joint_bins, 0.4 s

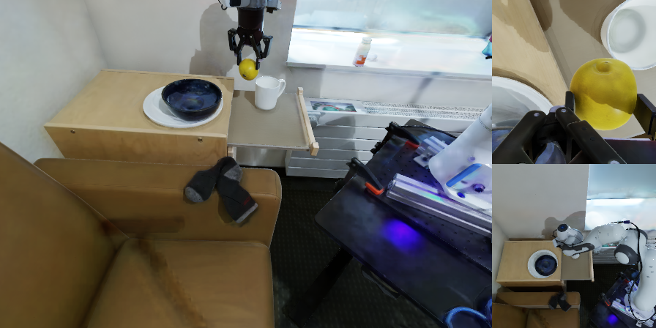R joints -13 36 22 -104 -18 134 -95, 641 73 132, -2 0 -100, -93 -37 2, 58. Camera 101 633 468, 47 -51 -72, -69 -72 6

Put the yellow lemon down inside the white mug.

110 122 126 111 128 140 111 52
